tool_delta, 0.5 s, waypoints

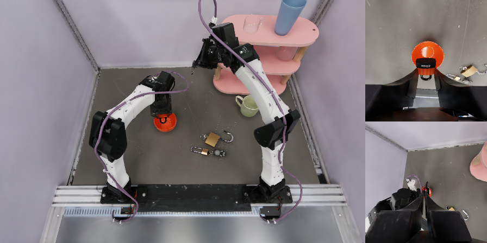R 34 611 611, -51 56 65, 83 53 18, 4. L -124 832 506, -4 95 30, 99 1 10, 42. Camera 949, -3 87 49, 100 4 0

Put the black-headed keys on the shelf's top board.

R568525450477531483496 L500498502501500499458
